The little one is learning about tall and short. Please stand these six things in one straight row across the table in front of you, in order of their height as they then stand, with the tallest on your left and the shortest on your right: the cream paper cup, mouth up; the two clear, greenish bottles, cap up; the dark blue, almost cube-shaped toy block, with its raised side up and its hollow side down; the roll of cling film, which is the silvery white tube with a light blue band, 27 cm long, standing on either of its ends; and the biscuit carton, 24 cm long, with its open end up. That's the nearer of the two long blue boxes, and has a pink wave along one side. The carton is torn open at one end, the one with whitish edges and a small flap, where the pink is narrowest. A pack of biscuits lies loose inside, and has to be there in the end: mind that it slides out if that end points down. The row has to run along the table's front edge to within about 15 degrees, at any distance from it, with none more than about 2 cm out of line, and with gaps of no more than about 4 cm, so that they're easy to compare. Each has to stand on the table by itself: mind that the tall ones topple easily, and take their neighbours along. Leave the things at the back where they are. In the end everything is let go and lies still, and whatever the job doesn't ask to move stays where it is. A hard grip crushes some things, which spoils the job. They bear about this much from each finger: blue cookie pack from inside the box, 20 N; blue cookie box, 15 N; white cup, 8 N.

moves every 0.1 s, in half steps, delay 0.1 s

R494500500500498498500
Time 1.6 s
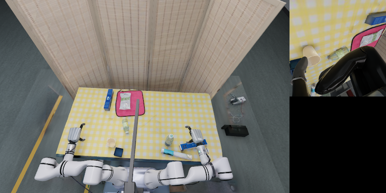C557 R590799354440574530497461592104e609724279 L387799358547577544495453588104e374727285

R486500499
R470502498498492496500
R460502497498488494500
R446502496497484492500
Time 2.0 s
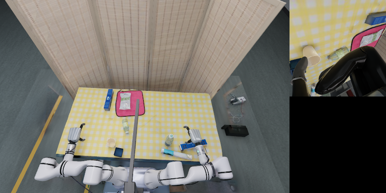C557 R586800354441576527493461592104e609723280 L387799358547577544495453588104e374727285

R436504497495482490500
R430502497495482490500
R429502495497482490500
R429504493497480490500
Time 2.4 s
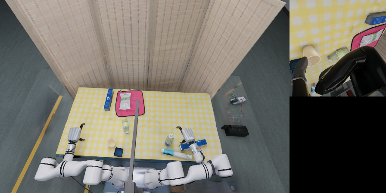C557 R573801353444581518479465591104e608721283 L387799358547577544495453588104e374727285

R429504495497480490500
R429502495497480488494
R427502496497480488494
R430502497499482490500
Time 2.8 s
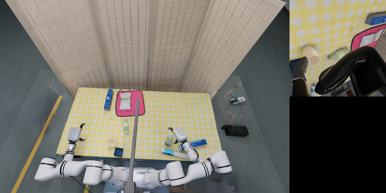C557 R558802352450586509463469587102e607720287 L387799358547577544495453588104e374727285

R430502497501482490500
R425504496499480492500
R425504496499480492500
R428506498501480490500
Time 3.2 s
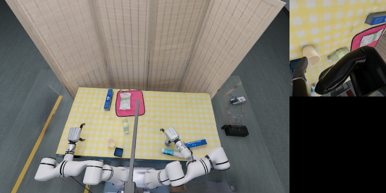C557 R544803351457590503449473581100e606721292 L387799358547577544495453588104e374727285

R425508496501480492500
R425508496501480492500
R425508496501480490500
R425508496503480492500
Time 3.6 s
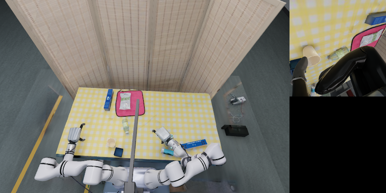C557 R530805351465594499435476572100e604724299 L387799358547577544495453588104e374727285

R423508494503480492500
R425510494503480492495
R423508494504478494495
R425510494503478492500
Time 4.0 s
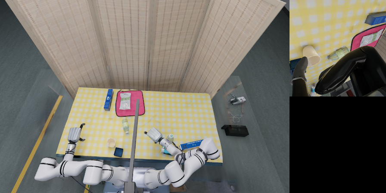C557 R516807350472596498424480561096e599729308 L387799358547577544495453588104e374727285

R427510496505480492500
R427508494505480492500
R427510494505478492500
R425510496507478491500
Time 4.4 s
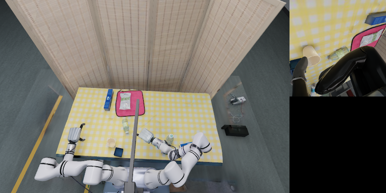C557 R502810349480598498414483549095e591733318 L387799358547577544495453588104e374727285

R427510496507478491500
R427510494508478493500
R427510496509478491500
R427512494507480491500
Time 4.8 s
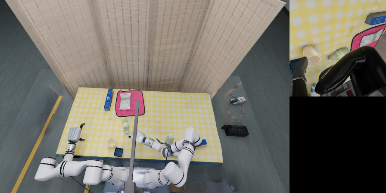C557 R487812348487599501407487534095e579735328 L387799358547577544495453588104e374727285

R427512494508480493500
R429516493510478493500
R429518495512478493500
R431518495510478493500
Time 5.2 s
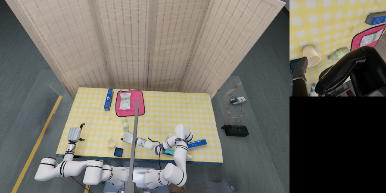C557 R473815347492599506402491519095e565736334 L387799358547577544495453588104e374727285

R431518493510478495500
R429516495512478495500
R429518493510478495500
R429516493510478495500
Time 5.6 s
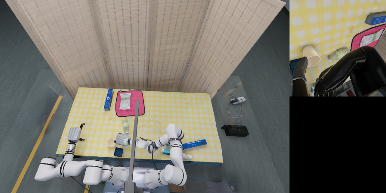C557 R459819346495599513400494503095e553738336 L387799358547577544495453588104e374727285

R433516493512478495500
R458508495508486497500
R464508497506488498500
R460510497506488498500
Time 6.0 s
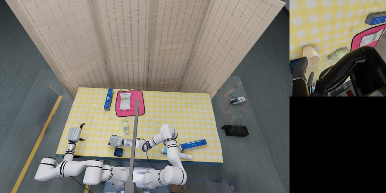C557 R449822346495598518401497490095e544740337 L387799358547577544495453588104e374727285

R460510495508486499500
R474506496504492500500
R480506498504494500500
R478504498504494500500
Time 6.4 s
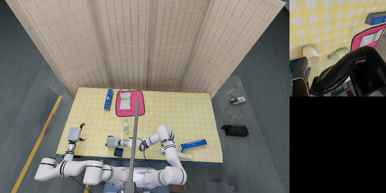C557 R442824345495597522401498483095e539742336 L387799358547577544495453588104e374727285

R480504498504494498500
R482502497502494500500
R484504497502494500500
R492504501
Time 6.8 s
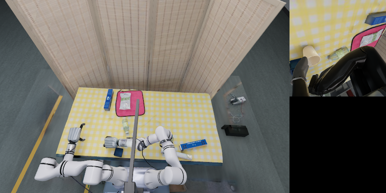C557 R439825345494597524402499479095e537743335 L387799358547577544495453588104e374727285

R490502499502498500500
R486502497502496500500
R488502497
R494500500
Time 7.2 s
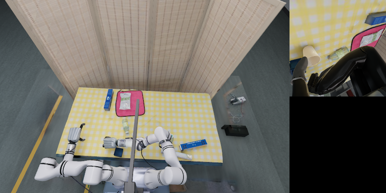C557 R437826345494597525403500477095e535745335 L387799358547577544495453588104e374727285

hold
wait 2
R498506500
R498512500
R500524502500500500495
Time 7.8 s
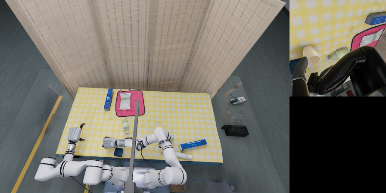C557 R436826345494597525403500477095e535746334 L387799358547577544495453588104e374727285

R500534506500500500495
R503542508502500500494
R501542508
R502536506500500498494
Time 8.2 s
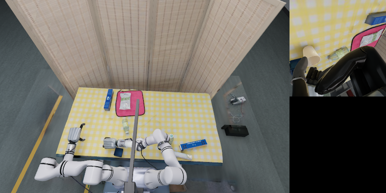C557 R435833346494597524403500477087e533750332 L387799358547577544495453588104e374727285

R500526506
R498516504
R500512502
R502506500502498500484
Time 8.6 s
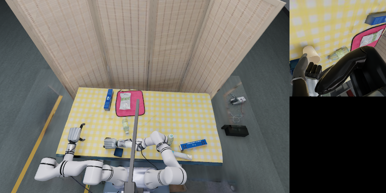C557 R435838347494597524403500477082e531753331 L387799358547577544495453588104e374727285

R502502500502498500484
hold
hold
hold
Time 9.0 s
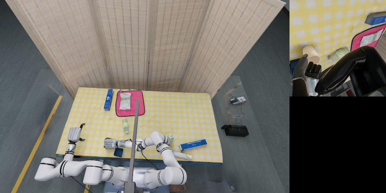C557 R435838347494597525403500476066e530753331 L387799358547577544495453588104e374727285

hold
R500490502
R500480502
R498466502
R498460500
R500474502
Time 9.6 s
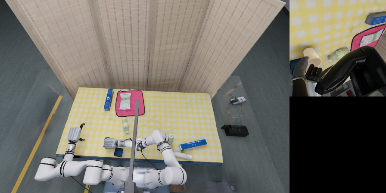C557 R435834347494597526403501475065e532750332 L387799358547577544495453588104e374727285

R500492502e494488504
Re492492501
hold
hold
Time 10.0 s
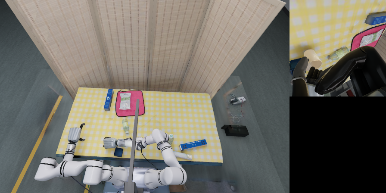C557 R435832346494597525403500476065e532748333 L387799358547577544495453588104e374727285

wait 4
R506498504500504500500
R511496507500506500500
R523492514498512500500
R532486524498518502500
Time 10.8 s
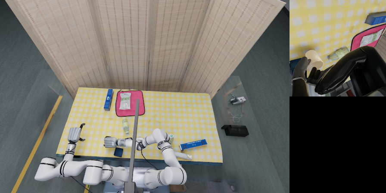C557 R437831348495596526402501479065e534748333 L387799358547577544495453588104e374727285

R544482529496526502500
R551480534498528500500
R555482536496530500500
R555482538498530500500
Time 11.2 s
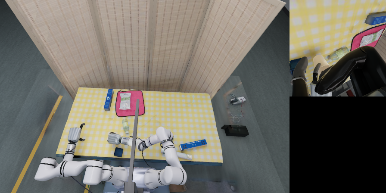C557 R446827355500596526400500496065e539745335 L387799358547577544495453588104e374727285

R557482538498530500500
R557480538498528500500
R557480538500528500500
R557482538500530500500
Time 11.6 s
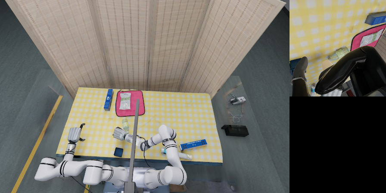C557 R458823363505597525402500518065e542740337 L387799358547577544495453588104e374727285

R561488531500530500500
R562490527500530500500
R566494521500532500500
R568496519500534500500
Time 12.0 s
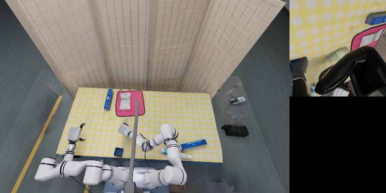C557 R470820370510597524408500539065e545738337 L387799358547577544495453588104e374727285

R569500515500534500500
R567500513500532500500
R567502511498532500500
R567500511498532502500
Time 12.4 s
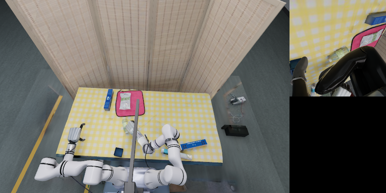C557 R485820374516596521420500560065e548740337 L387799358547577544495453588104e374727285

R567502511500532500500
R567502511500534500500e502510498
R567502511498534500500
R565500511498532500500
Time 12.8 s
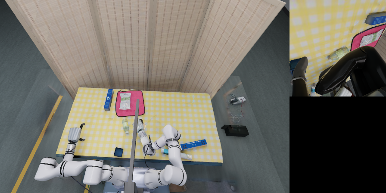C557 R499820377520597516437500578065e550742336 L387799358547577544495453588104e374727285

R565504507500532502500
R566508503500532502500
R568514497498530500500
R568516495500530500500
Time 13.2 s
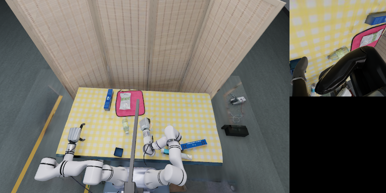C557 R513820379523597511456500590065e552745335 L387799358547577544495453588104e374727285

R565520489500530500500
R565522485498530500500
R565522485498530500500
R567522485500530500500
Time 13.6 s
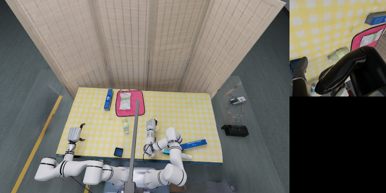C557 R527824377525597506477500597065e554750333 L387799358547577544495453588104e374727285

R567522485500530500500
R563522485498528500500
R537514489500518500500
R527516492500514500500
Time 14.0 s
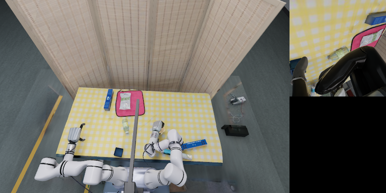C557 R540828375526597501496500600065e557754331 L387799358547577544495453588104e374727285

R527520492498512502500
R529520492498512500500
R518514495500508500500
R512514495500506500500
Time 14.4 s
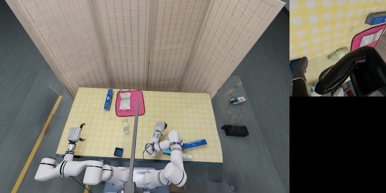C557 R546831374526597499505500600065e558756330 L387799358547577544495453588104e374727285

R512516495500506500500
R510516495
R508516495498504500500
R506512496
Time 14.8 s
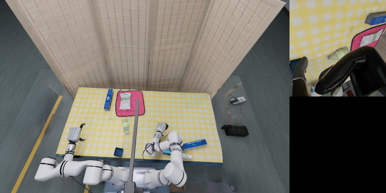C557 R548833374526597498509500600065e558758329 L387799358547577544495453588104e374727285

R502514496
R500516496
R498514496
R498508498
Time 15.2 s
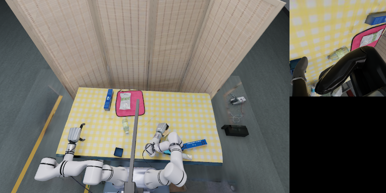C557 R549835373526597497510500600065e558759328 L387799358547577544495453588104e374727285

hold
hold
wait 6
R500504496 L506502502498502502500
R502508494 L512506505496504504500
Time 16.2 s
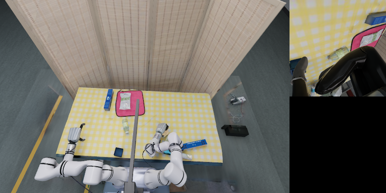C557 R549836373525597497510500600065e558760328 L387799358547577543495453588104e374727285

R502506496500500500526 L525512508495508508500
R502502500500500500526 L535518511493512511500
R500500500500500500513 L549522516489518515493
L558526518488520521493
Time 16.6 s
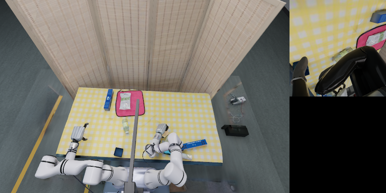C557 R549837372525597497509500600083e558761327 L393802360544582537504457590103e374727288

R498492500 L564528519490522521493
R496486500 L562530519490522521500
R492472505 L562528521492522523495
R492460505 L562528521492524523500
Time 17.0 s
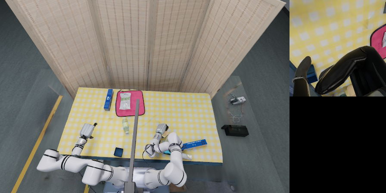C557 R548836372525597497510501600083e558760328 L405807364533591524525466591093e376725296

R499452508 L564528519494524523500
R505450512502502502500 L564530519496524524500
R523456516504502506500 L566530519496524522494
R536466519503502508500 L566528521498524522494
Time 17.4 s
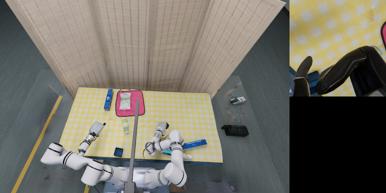C557 R549827374524597498510500599083e561754330 L418813368519597516546476585089e379726304

R554476522502502506496 L566528521500526524495
R560484525505502508500 L568530519500526524500
R568488525503502508500 L568528521502526522500
R568488523503502508500 L568528519504528522500
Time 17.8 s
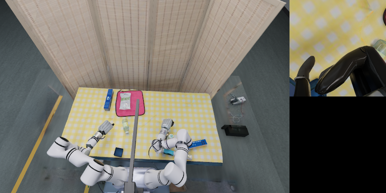C557 R559823378519598500511498599083e572747328 L430819372503599515565487575082e384728314

R566486523505502508500 L564528519506528524495
R566488519505502510500 L564530519506528524495
R563488507505502512493 L562530519508528521500
R560490493505502514493e551462464 L562528517510528519500
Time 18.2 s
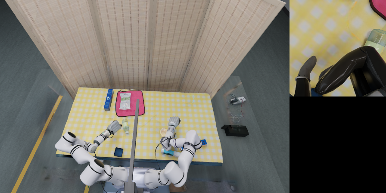C557 R572820382511599503513496599082e584740323 L443825377489597521580497559077e390732322

R554492476507502517494 L561528515510528521500
R551494462508502519500 L561528515510528521500
R548498448508504521500 L559528515512528519500
R548496442510504523500 L557530514514530519500
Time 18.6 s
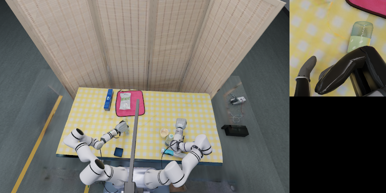C557 R582819377496600509516491598075e595735313 L455831381479592532591506542077e399737329

R539498439510502521494 L551526510511526515500
R533500437507502515494 L545520509509522511500
R517504434505502512500 L531514506507516508500
R507504433503500508500 L520510502504510506500
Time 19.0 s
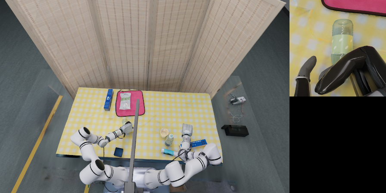C557 R589819366482597516519487597068e604733299 L464835384476587543595512527077e406741333

R495506432 L508506499502504504500
R491504433500502502500 L504504500
R483506431
R483508431
